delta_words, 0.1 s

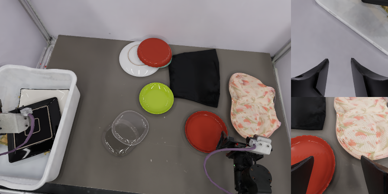R 341 690 154, 23 20 95, 97 2 -24, 89. L -465 477 168, -38 71 59, -1 64 -77, 44. Camera 770, 0 91 41, 100 -1 0

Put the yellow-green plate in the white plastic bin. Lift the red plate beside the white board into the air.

R right 0 tipaway 0 L right 17 down 28 away 5 tipnear 4 cw 5 tipright 6 open 1
